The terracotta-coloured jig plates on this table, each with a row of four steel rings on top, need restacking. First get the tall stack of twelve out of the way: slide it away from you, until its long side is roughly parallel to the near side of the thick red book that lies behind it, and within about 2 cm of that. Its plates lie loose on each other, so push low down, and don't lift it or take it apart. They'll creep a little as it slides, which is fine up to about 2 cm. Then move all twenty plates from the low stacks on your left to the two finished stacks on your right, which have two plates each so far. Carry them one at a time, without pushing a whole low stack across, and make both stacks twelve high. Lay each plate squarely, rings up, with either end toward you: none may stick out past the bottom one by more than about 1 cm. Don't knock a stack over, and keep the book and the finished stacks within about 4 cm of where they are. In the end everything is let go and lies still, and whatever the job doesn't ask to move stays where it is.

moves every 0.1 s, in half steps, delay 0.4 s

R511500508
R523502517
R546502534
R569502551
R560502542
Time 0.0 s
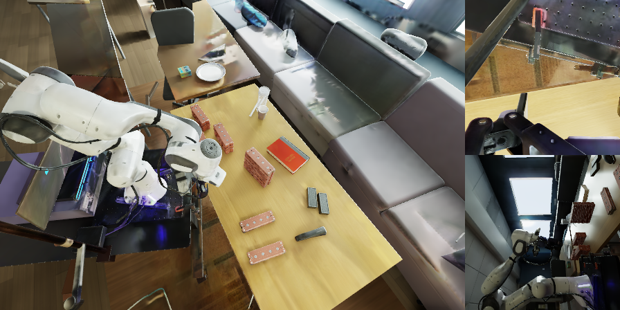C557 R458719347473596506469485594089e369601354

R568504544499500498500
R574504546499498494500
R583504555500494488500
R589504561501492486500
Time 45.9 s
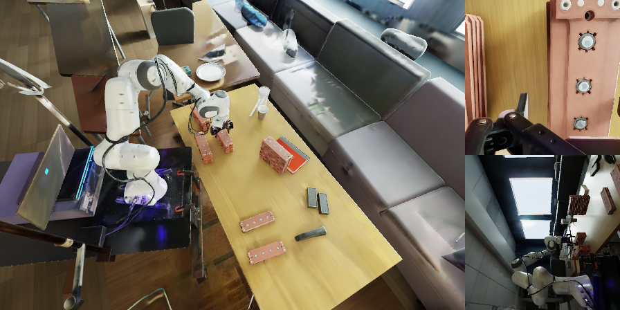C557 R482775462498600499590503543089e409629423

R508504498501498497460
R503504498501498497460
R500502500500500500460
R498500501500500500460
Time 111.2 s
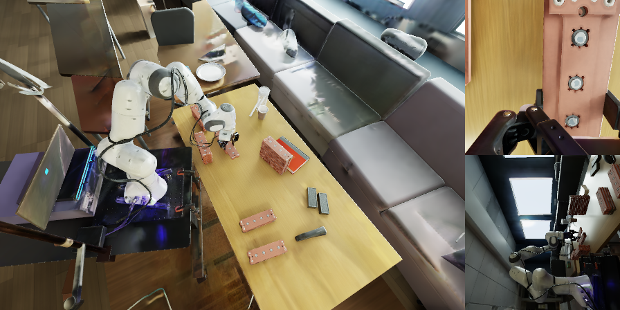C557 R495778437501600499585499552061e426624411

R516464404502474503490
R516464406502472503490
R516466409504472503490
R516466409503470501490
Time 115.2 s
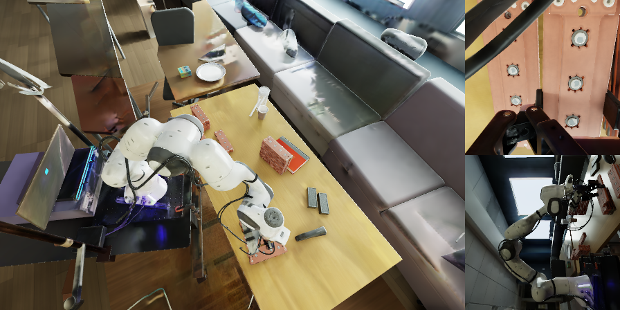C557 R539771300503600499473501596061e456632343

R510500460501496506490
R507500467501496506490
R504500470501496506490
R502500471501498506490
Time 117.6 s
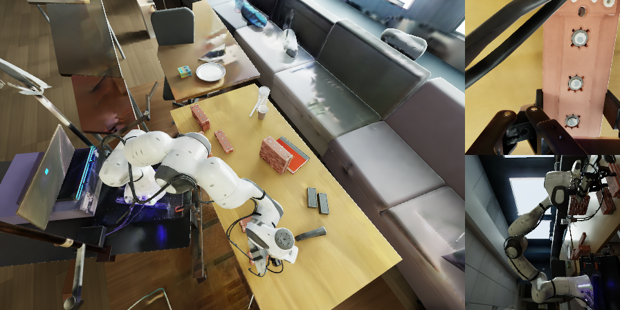C557 R544777286500600500469500595061e461643335

R497518502
R498518501
R498516501
R499512498499500498514
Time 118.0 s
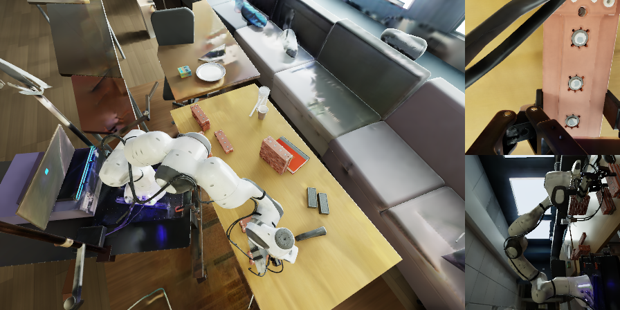C557 R544777286500600500470500595061e461643335

R501510497499500498512
R502508499499500498512
R502508499499500498505
R502508499
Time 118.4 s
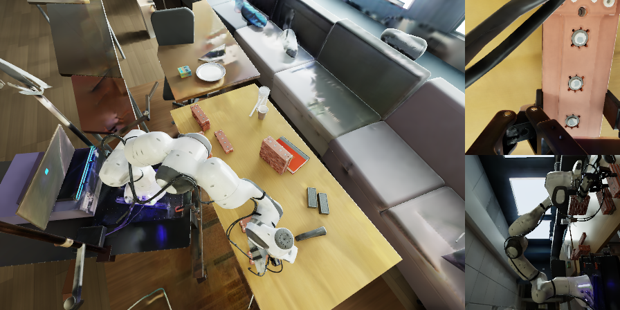C557 R544778286499600501470499595061e461643335

R502508499
R502508499
R502508499
R502506499
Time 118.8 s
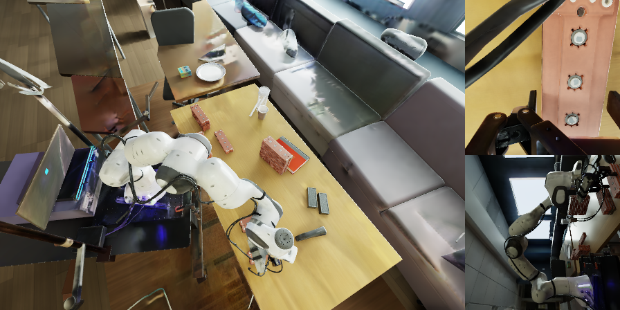C557 R544778286499600500470499595073e461644335

hold
hold
R499484503500500500517
R498470505500500500517
R492450527500500500514
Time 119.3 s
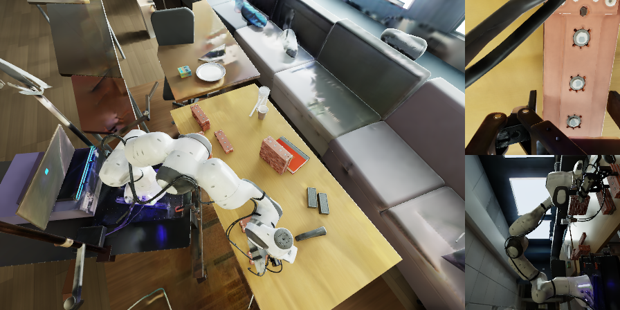C557 R544779286500600500470500595073e461644335

R483432548500500500505
R469430572501504502500
R457432591501508502500
R447444598501512502500
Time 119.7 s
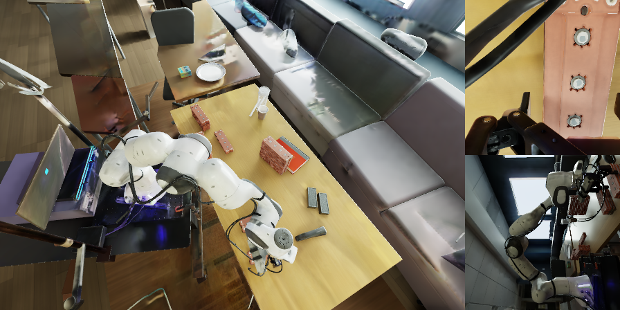C557 R545778286500600500470500595090e461642335

R443454598499514503500
R439460596499516503500
R440466593499520503500
R439468591498522501500
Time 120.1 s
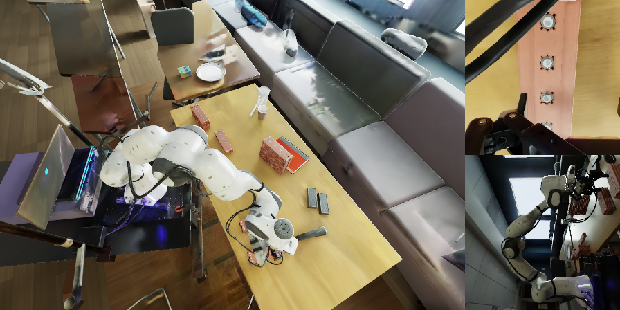C557 R544770296501600501472500596089e458636340

R440470590498522501500
R441472592498524501500
R442474594500524500500
R444476593500526500500
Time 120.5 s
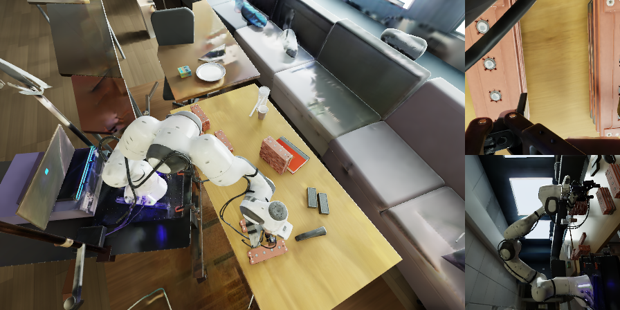C557 R539768311500600501480500598089e454628347

R443478591500526500500
R445480590500528500500
R447480589500530500500
R448482591502530499500
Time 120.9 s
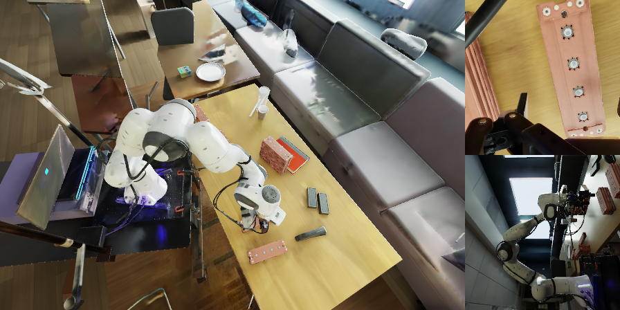C557 R534766325500600500491500600089e451623354

R448482591502532499500
R449484590502532499500
R448486588502532499500
R451486589502532499500
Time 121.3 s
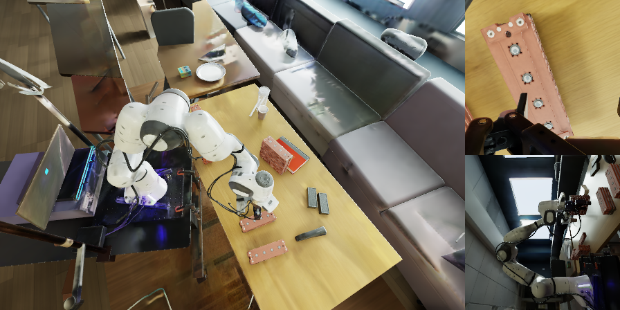C557 R528766339500600499504501600089e447619361

R450488587502532499500
R450488587502534499500
R450488587502534499500
R452488586502534499500
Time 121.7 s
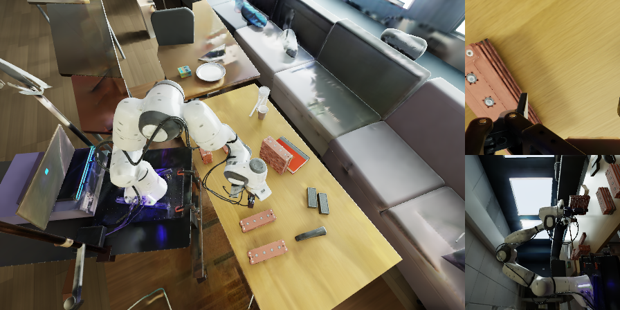C557 R523766354500600499519501598089e444616367

R454490585502534499500
R454492585503534501500
R454492585503534501500
R455494584501534502500
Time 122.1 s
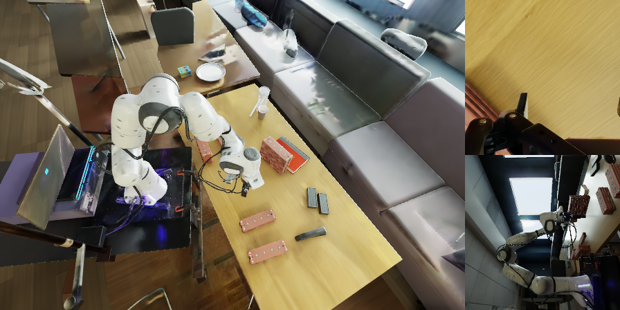C557 R518767368500600499534501594089e441615373

R455494584500532500500
R457494583502532499500
R457496583502532499500
R456498582502532499500
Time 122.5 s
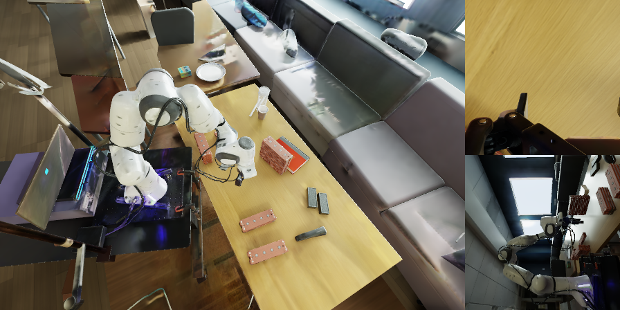C557 R513768382500600499548501588089e439614379

R458498581500532500500
R460502580500532500500
R462504580501532502500
R464508579501530502500
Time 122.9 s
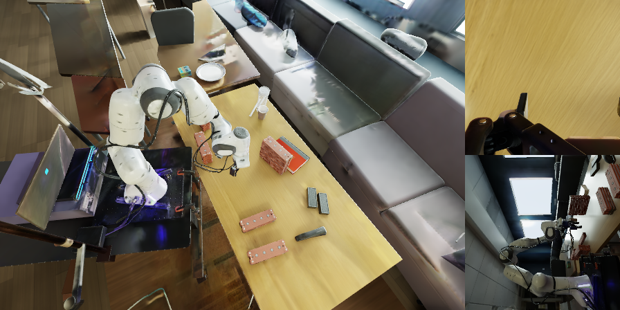C557 R508769397500600499560500580089e435614386

R466512578500530500500
R470512581498528501500
R473514584498528501500
R474514585498526501500
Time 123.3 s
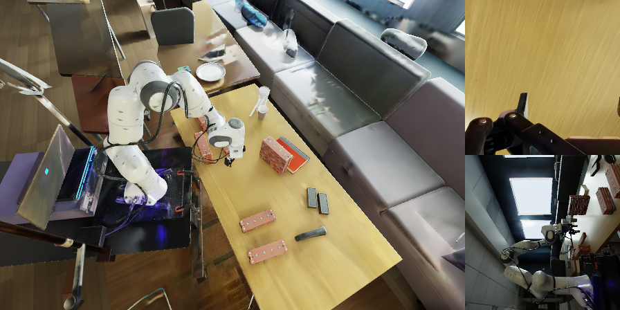C557 R502769411500600500571500570089e432615392

R474516585498526501500
R476516584499524503500
R476518584499524503500
R474518585499522503500
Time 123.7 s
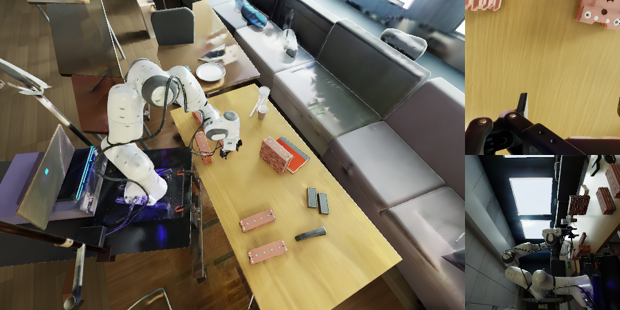C557 R496771424501600500579499561089e429616398

R472518586499520503500
R470518585498518505500
R471518580498516505500
R478514560498512505500
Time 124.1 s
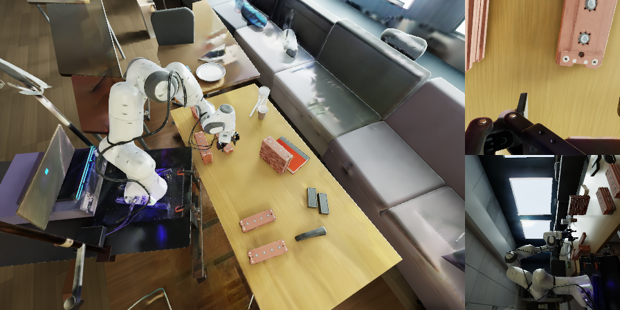C557 R492773438502600500585498552089e426619405

R483514551498508505500
R485512543498506505500
R486510537498506505500
R484508534499504507500
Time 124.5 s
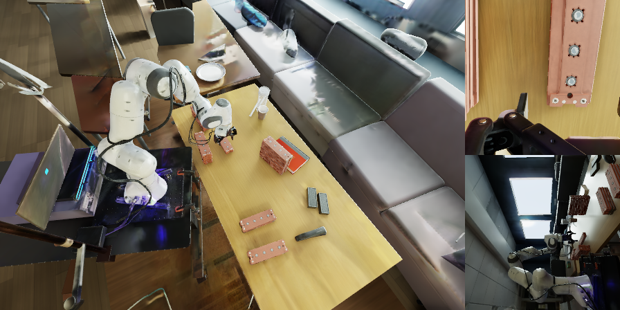C557 R488776450503600500589497546089e423622411

R484508529498504508500
R486506524498504508500
R488506523498504505500
R487508521498504505500
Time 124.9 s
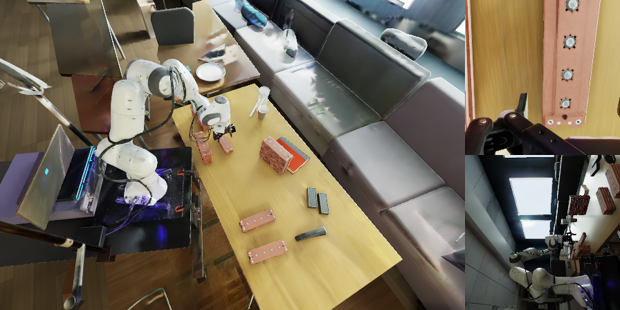C557 R487777456503600500589497545089e422625414

R486508519498504505500e502510508
R487508518499504507500e503508505
R491504512498502505500
R494502506498502505500
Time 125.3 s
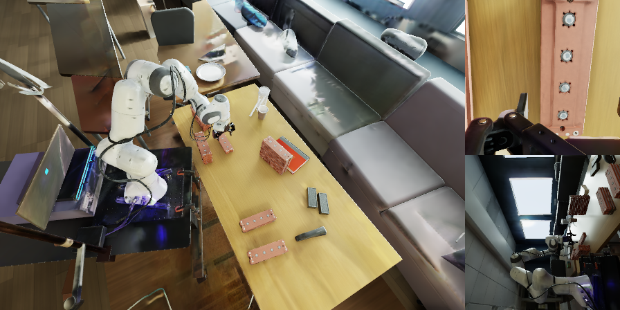C557 R486778459503600500589497545089e422626416

R496500500498502505500
R496500500498502505500
R496498500498502505500
R496498500498502505500
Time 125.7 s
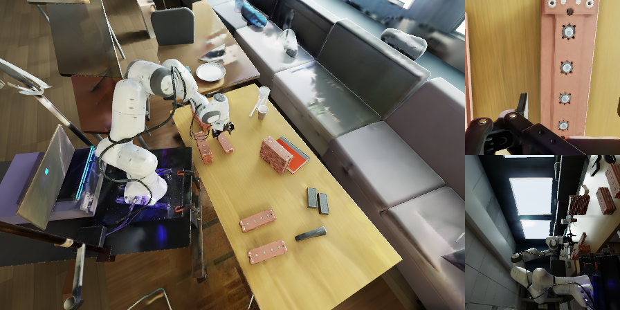C557 R485779462502600501589498545089e422627417

R496500500498502505500
hold
hold
hold
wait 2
